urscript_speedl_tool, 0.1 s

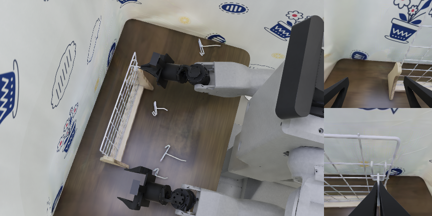R -66 1119 437, -87 40 30, 31 -5 95, 3. L -127 1153 41, -90 38 23, 24 -2 97, 89. Camera 1431, 0 97 25, 100 0 0

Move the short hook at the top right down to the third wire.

speedl(in_tool([0.035, 0.001, -0.021, 0.00, 0.00, 0.00]), a=5) # right
rq_move(255) # right
speedl(in_tool([0.000, 0.000, 0.000, 0.00, 0.00, 0.00]), a=5) # left
rq_move(3) # left
